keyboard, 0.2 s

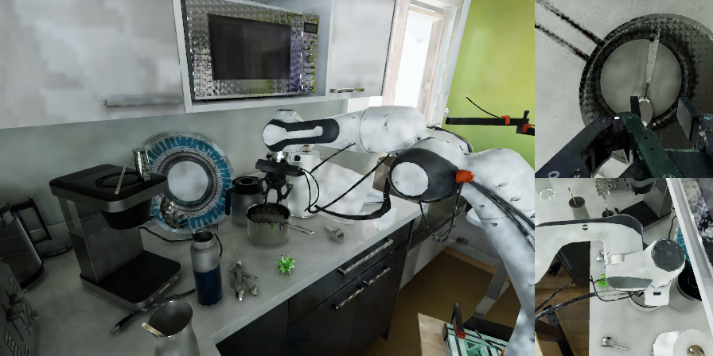R 14 445 875, -15 98 -10, -96 -12 24, 40. Camera 586, 0 36 93, 100 1 0

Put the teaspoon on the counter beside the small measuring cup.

-
